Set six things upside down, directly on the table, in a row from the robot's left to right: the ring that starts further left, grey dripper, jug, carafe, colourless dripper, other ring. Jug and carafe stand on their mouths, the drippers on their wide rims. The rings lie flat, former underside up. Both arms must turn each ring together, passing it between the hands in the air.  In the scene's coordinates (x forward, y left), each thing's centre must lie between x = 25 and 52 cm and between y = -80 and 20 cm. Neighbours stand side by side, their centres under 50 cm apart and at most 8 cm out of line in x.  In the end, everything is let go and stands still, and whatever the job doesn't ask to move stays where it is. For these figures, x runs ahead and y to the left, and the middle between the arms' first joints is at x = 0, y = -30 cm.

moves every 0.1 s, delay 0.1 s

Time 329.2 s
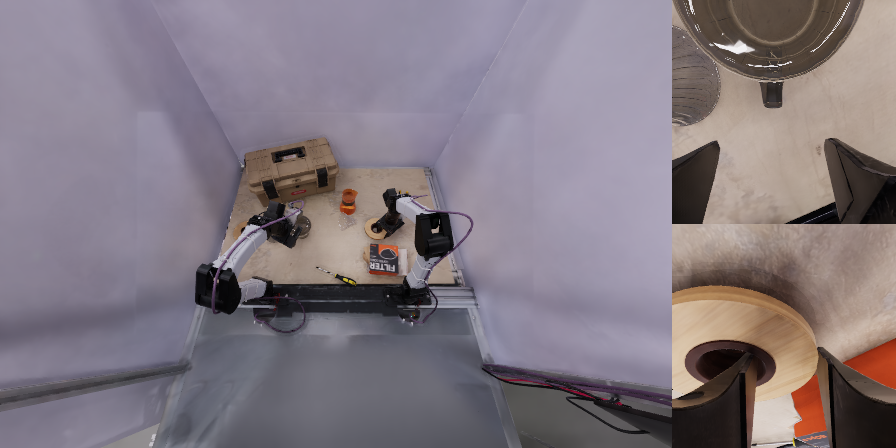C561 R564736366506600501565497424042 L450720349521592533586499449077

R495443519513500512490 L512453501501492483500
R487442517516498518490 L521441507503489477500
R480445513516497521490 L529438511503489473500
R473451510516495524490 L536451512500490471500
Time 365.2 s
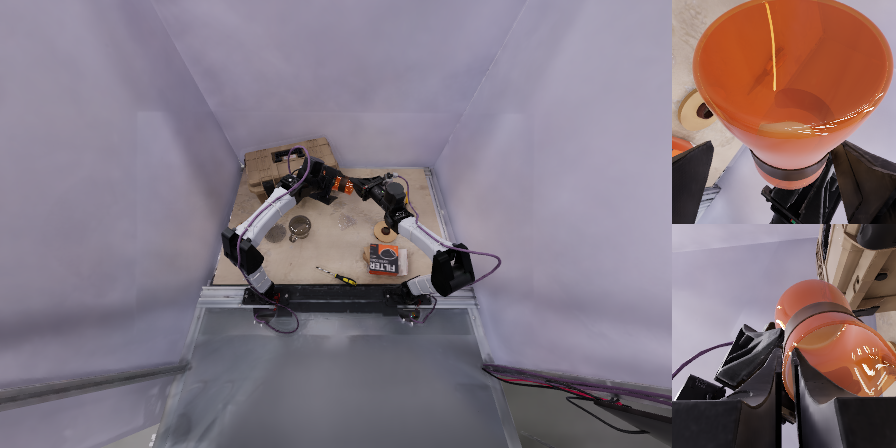C561 R519663391441503581498600494006 L508670388543566562529425559086

L506504514
R500498500 L505502512
R500497500 L505498511
R500496500 L506495511502500499500
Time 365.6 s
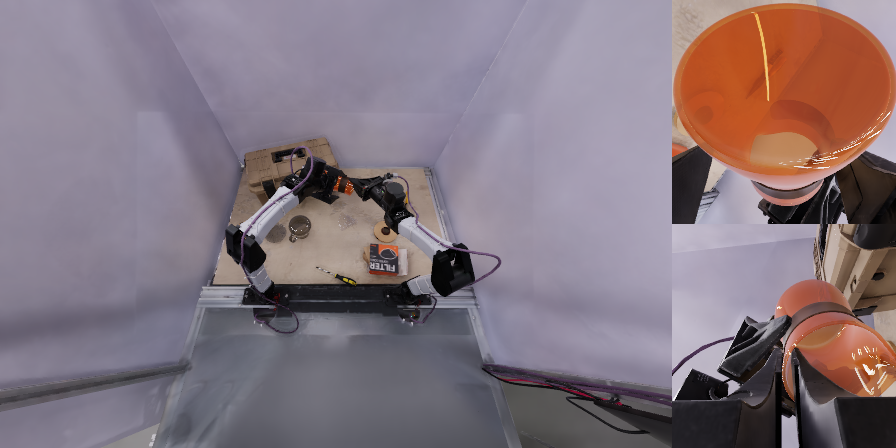C561 R519663391441505581499600493006 L509673391543565562529425559086

R500496500 L506493510
R500496500 L505492508
R500496500 L504490507503500498500
R500496500 L503489506503500498500
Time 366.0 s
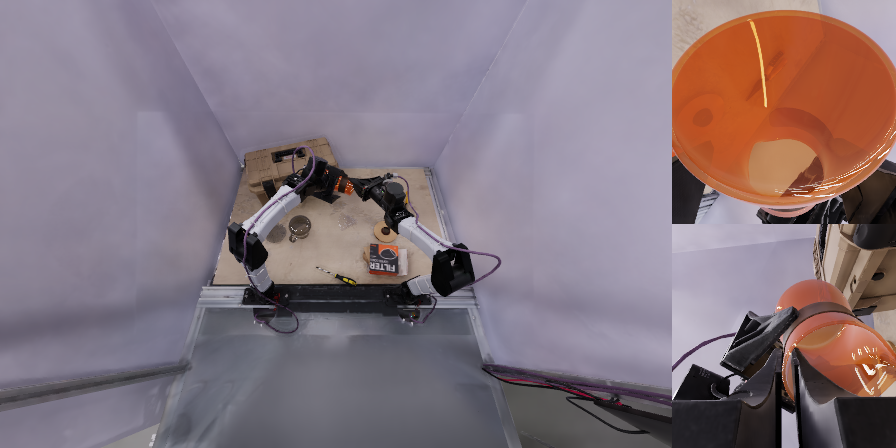C561 R519663391441504581499600494006 L510674392543566562529425560086

R500497500 L502490506503500498500
R500497500 L502490506
R500497500 L502490506
L503491505
L502493504
